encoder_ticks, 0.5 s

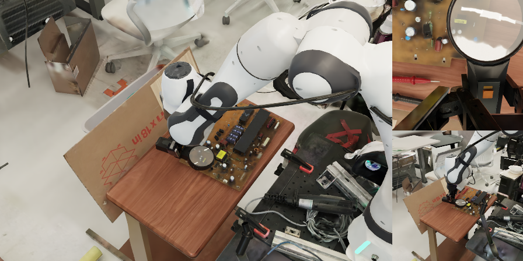R joints 21 35 -7 -116 5 152 -10, 581 143 75, 1 -1 -100, -36 93 -1, 44. Camera -7 684 1165, 43 -45 -78, -72 -70 0
2288,2446,1965,731,2100,3777,1939,44

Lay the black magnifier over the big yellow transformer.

2314,2381,1906,626,2175,3803,2148,3
